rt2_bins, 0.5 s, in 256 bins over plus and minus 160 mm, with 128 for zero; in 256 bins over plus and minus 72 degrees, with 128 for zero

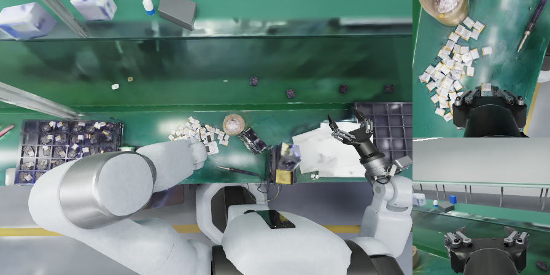R 420 -318 251, 93 27 -25, 28 -96 0, 90. L 302 217 39, 1 0 -100, -98 -20 -1, 24. Camera 280 170 931, 11 -1 -99, -6 -100 0

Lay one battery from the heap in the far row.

0 128 128 128 128 128 128 0 97 205 122 127 128 109 219
